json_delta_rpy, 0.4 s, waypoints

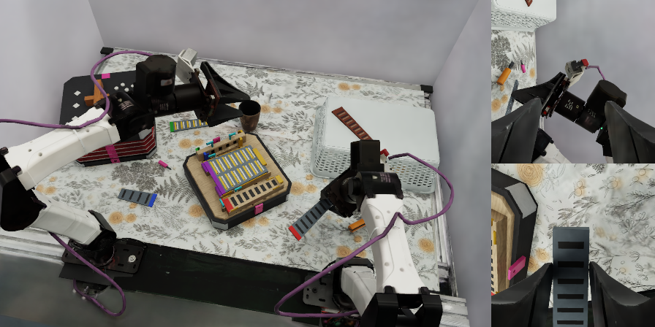R 187 -240 132, 47 12 -87, -54 -74 -40, 28. L 269 0 344, 59 -77 -25, 1 -30 95, 50. Camera -328 -114 988, 56 9 -82, 17 -98 1

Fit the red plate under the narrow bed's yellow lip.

{"right": {"position": {"x": -1.3, "y": 69.1, "z": 143.3}, "rotation": {"roll": 32.4, "pitch": -12.1, "yaw": -3.1}, "grip": 0.00}, "left": {"position": {"x": -37.5, "y": -34.7, "z": 72.8}, "rotation": {"roll": -19.4, "pitch": 10.5, "yaw": -8.5}, "grip": 0.56}}
